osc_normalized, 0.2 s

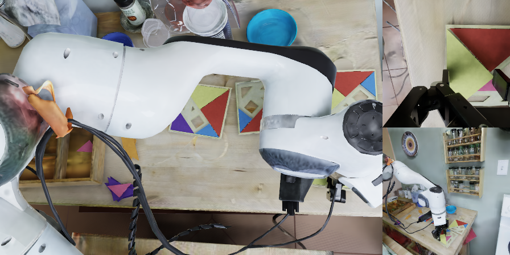R 303 -294 32, 4 2 -100, 100 -8 3, 59. Camera 144 -205 856, 28 24 -93, 7 -97 -23

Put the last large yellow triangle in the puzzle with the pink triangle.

[0.002, 0.003, 0.002, 0.000, 0.000, 0.000, -0.11]
